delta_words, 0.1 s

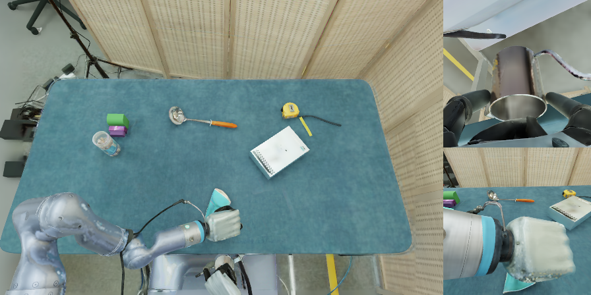R 15 886 -96, 13 89 43, -92 -6 40, 61, tips -7 89 120, -25 144 138, -26 77 91, -40 74 78, -56 68 70. L 14 810 52, -8 99 14, 100 7 5, 50, tips -3 88 122, 15 138 142, 25 76 97, 36 77 77, 51 74 68. Camera 869, 1 93 36, 100 -1 0

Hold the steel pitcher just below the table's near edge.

R right 0 tipaway 0 close 46t500499501i500499500 L up 1 away 3 tipaway 0 open 6t500500500i500500500
